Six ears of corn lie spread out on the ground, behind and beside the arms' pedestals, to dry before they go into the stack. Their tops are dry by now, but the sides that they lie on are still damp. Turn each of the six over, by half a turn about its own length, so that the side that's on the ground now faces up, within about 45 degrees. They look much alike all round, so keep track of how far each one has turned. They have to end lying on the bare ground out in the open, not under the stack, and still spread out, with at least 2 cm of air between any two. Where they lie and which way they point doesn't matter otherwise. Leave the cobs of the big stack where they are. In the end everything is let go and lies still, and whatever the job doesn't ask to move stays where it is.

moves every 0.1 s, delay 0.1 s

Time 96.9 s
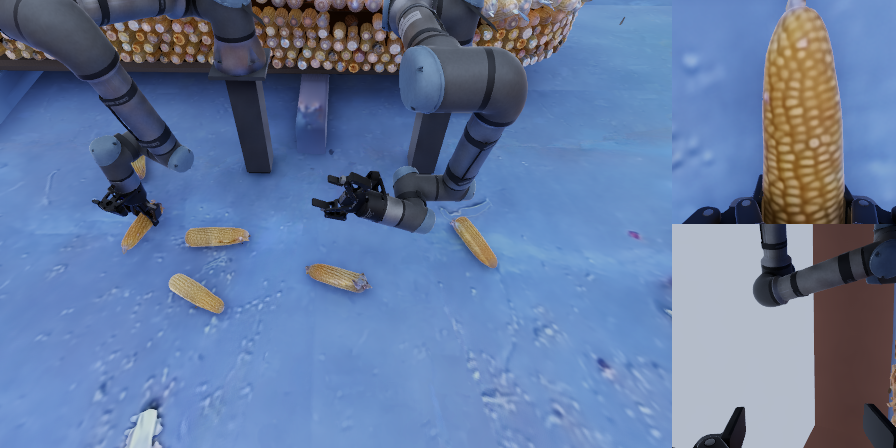C553 R489670405410456496456590498088 L350756443503600497406504533051

L587452422486495481490
L613437415485493476490
L586451440489494482490
L616432434488492476490
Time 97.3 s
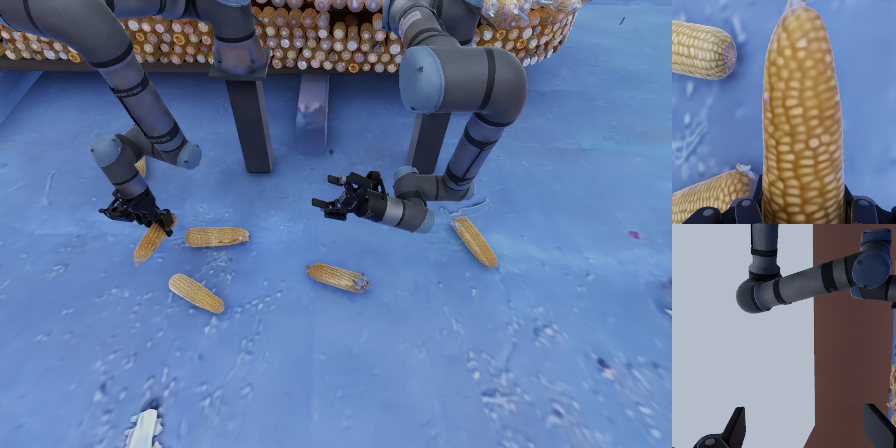C553 R489670405410456496456590498088 L373744422520597485407523527051

L591447452491493481490
L625425449491490473490
L598441464494492479490
L630418466494489472490
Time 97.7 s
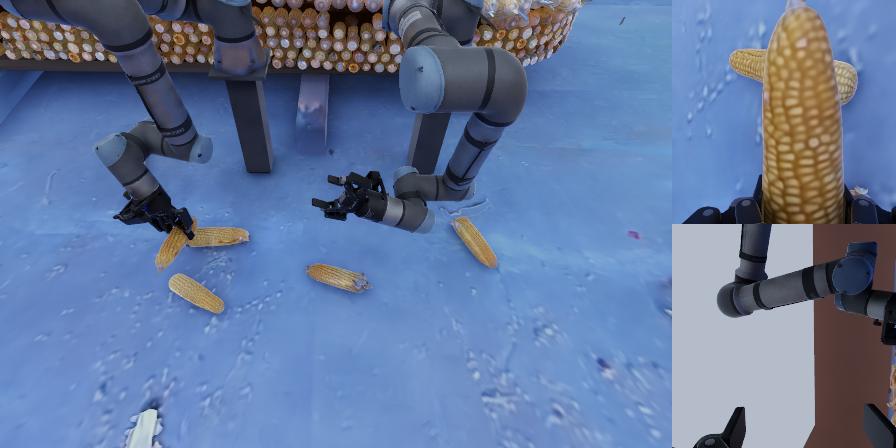C553 R489670405410456496456590498088 L398730409538590479411542518051

L600436478496491478490
L628414485497488472490
L598433492498490478490
L621413502500487472490
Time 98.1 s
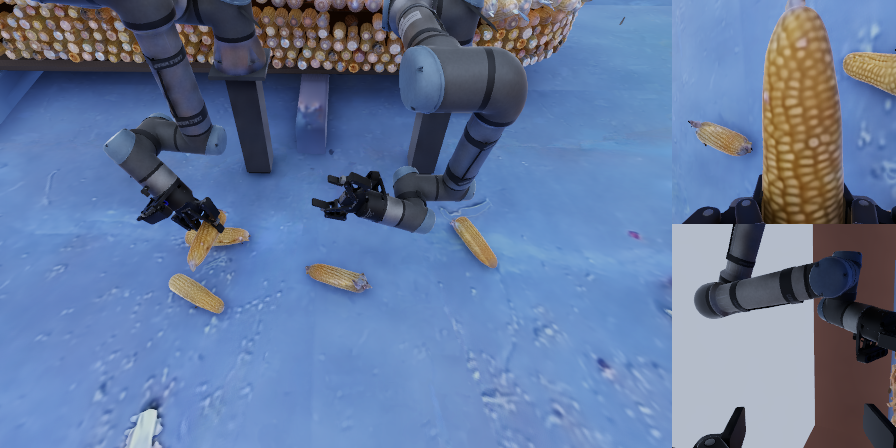C553 R489670405410456496456590498088 L425712402558579480421560509051

L592433505500489479490
L608416516502486474490
L581436515502489481490
L591424525504487478490
